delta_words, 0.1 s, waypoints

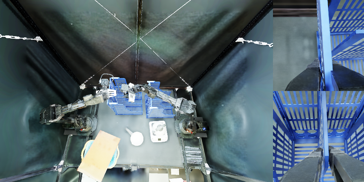R -85 866 376, -72 70 -1, -2 0 100, 3. L -203 868 424, 5 75 65, 100 -8 1, 3. Camera 1139, 2 90 44, 100 -2 0

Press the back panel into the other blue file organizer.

R right 1 down 2 away 1 ccw 1 close 3 L right 2 down 1 near 2 tipaway 0 close 3
